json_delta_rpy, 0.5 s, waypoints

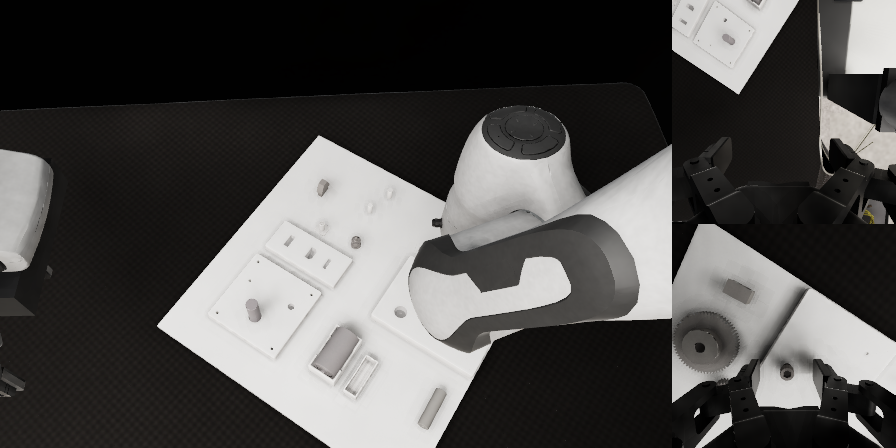R 477 -158 42, 0 0 -100, -100 5 0, 48. L 327 246 322, 0 -1 -100, -100 0 0, 85. Camera 156 5 771, 50 -1 -87, -2 -100 0

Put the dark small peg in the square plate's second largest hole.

{"right": {"position": {"x": 0.9, "y": 0.2, "z": 1.4}, "rotation": {"roll": -0.1, "pitch": 0.0, "yaw": 0.0}, "grip": 0.09}}
